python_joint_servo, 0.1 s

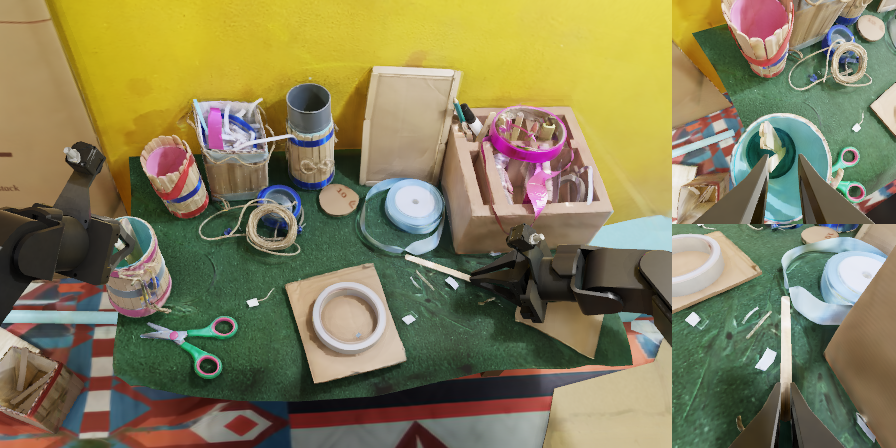R joints -42 30 43 -47 -24 55 5, 539 -190 12, 36 74 -57, 90 -44 0, 7. L joints 48 -46 -52 78 70 -4 -54, 557 281 130, 47 -35 -81, -43 -89 14, 22. Camera 184 93 738, 53 -10 -84, -10 -99 6
right.servo_j([-0.726, 0.525, 0.754, -0.818, -0.420, 0.963, 0.095])
right.gripper.move(0.007)
left.servo_j([0.831, -0.809, -0.903, 1.354, 1.215, -0.067, -0.944])
left.gripper.move(0.022)

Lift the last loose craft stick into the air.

right.servo_j([-0.727, 0.536, 0.743, -0.836, -0.451, 0.976, 0.138])
right.gripper.move(0.001)
left.servo_j([0.842, -0.817, -0.892, 1.376, 1.223, -0.056, -0.970])
left.gripper.move(0.042)
